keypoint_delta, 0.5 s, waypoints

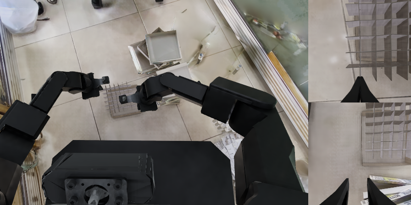R -59 779 232, -34 94 -7, -20 0 98, 25. L -247 834 326, 34 92 20, 18 14 -97, 0. Camera 934, 0 95 30, 100 0 0

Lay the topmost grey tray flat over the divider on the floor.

R500500500502500496500500505 L522502501504498505504497505
